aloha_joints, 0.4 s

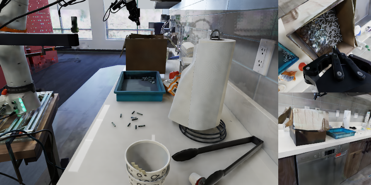R joints 15 17 10 -85 -2 131 72, 707 312 353, 42 22 -88, 63 62 46, 5. Camera 383 -968 380, 23 89 -39, 97 -25 0
[0.260, 0.296, 0.177, -1.477, -0.040, 2.285, 1.250, 0.06]

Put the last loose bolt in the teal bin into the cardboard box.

[0.292, 0.351, 0.166, -1.375, -0.087, 2.224, 1.305, 0.00]
